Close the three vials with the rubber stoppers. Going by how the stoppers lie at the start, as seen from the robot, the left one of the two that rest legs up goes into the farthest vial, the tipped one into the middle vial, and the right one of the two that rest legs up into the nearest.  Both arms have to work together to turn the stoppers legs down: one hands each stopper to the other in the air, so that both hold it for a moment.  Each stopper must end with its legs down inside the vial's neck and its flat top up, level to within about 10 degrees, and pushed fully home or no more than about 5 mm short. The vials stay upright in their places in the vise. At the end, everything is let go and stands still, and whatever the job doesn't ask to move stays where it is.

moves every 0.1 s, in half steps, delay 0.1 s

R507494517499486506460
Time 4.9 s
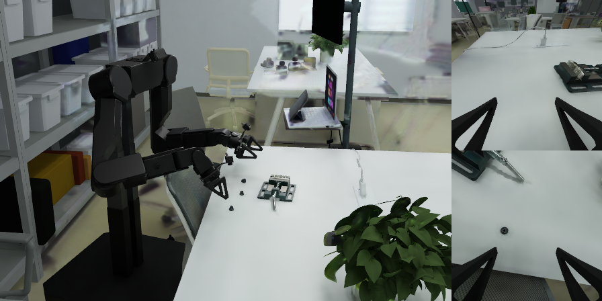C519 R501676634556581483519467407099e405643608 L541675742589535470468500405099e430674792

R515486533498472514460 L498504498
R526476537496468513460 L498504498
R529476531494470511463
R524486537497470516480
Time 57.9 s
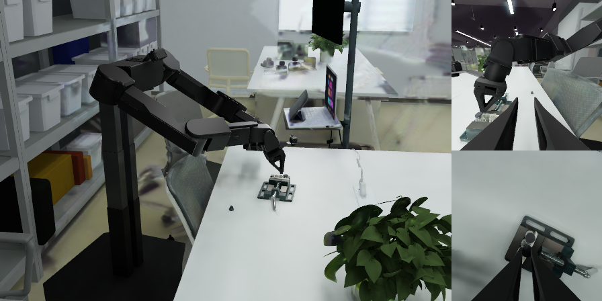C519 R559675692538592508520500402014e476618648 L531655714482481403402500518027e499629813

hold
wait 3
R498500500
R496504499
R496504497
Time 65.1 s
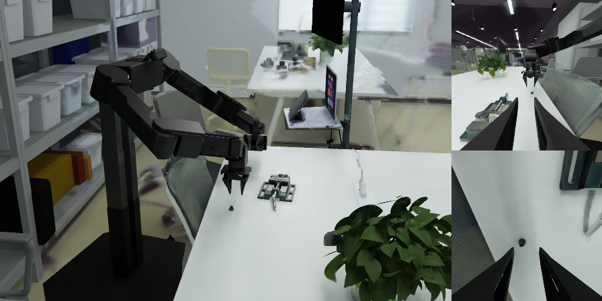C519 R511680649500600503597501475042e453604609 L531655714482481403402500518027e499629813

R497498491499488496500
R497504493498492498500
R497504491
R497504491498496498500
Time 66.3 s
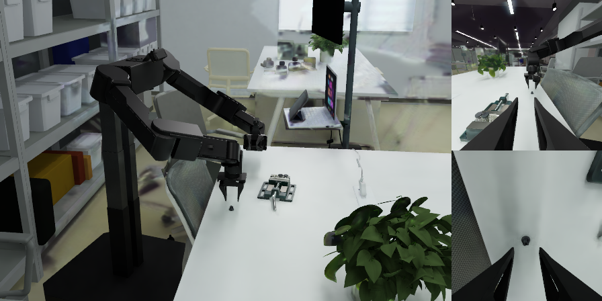C519 R509685646500600500599500487042e452605609 L531655714482481403402500518027e499629813

R503492494
R503492494
R503492494
R505492497
R504494501
R502496502
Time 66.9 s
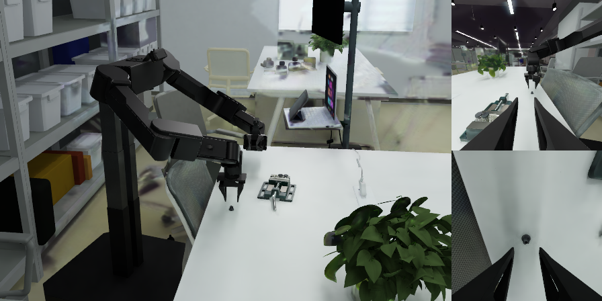C519 R508685645500600500599500487042e452605608 L531655714482481403402500518027e499629813

hold
R500510502502500500487
R500520500500500500487
R502522500500500500492
R500520502
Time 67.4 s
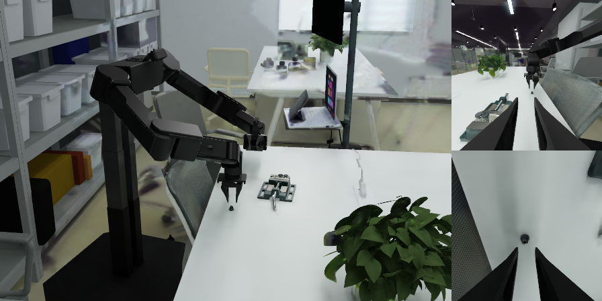C519 R509686644501600500599499488028e452605608 L531655714482481403402500518027e499629813

R497518504
R501518504
R501520506
R501522506
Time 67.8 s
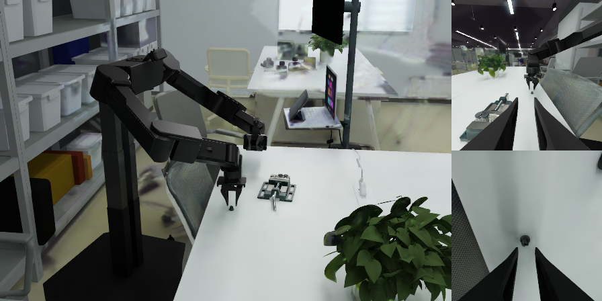C519 R508689643501600500599499487028e452606609 L531655714482481403402500518027e499629813

R501518506
R501512506
R501508508
R503506509
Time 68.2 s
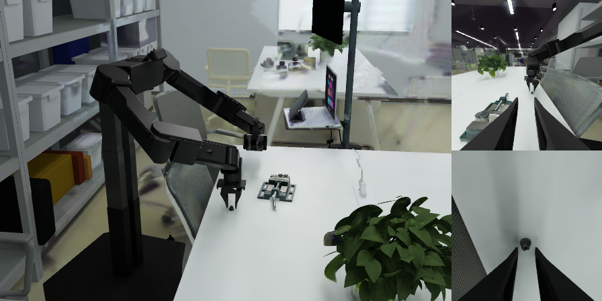C519 R508691643501600500599499487028e452607609 L531655714482481403402500518027e499629813

R503506509
R503504509
R501506506
R501504506
hold
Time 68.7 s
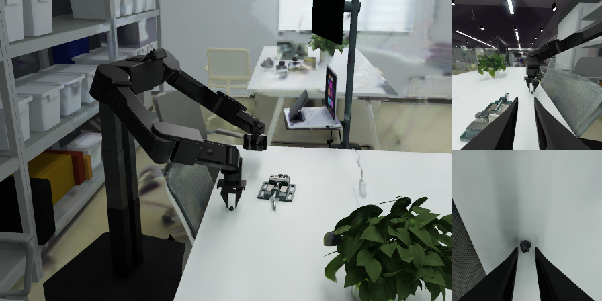C519 R508692644501600500599499487028e452608610 L531655714482481403402500518027e499629813

hold
hold
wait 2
R500500500500500500473
R500500500500500500473
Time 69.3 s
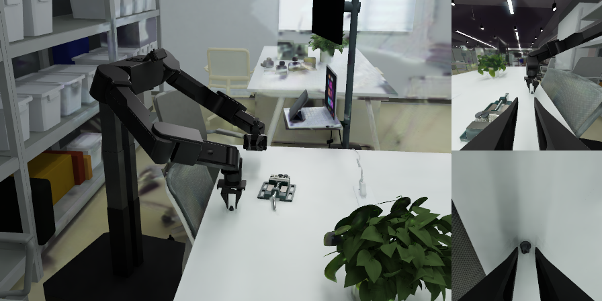C519 R508692644501600500599499487021e452608610 L531655714482481403402500518027e499629813

R500500500500500500487
hold
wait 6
R505472509510500500496 L497500493500500500508
R509442520519502497496 L496500485500500500508
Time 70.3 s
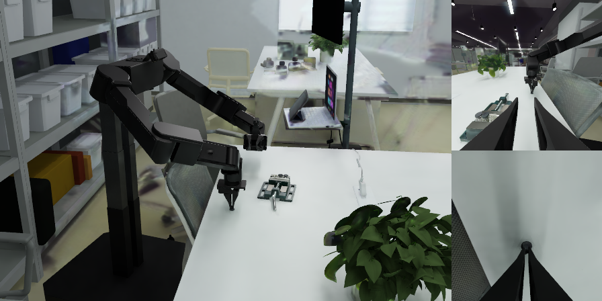C519 R508692645500600502599500487005e452608610 L531655714482481403402501518028e499629813

R510446510515502495496 L496500487500500502505
R514454511520498491496 L493498483
R514464527532498493496 L492500476
R517468531536500492496 L489500472
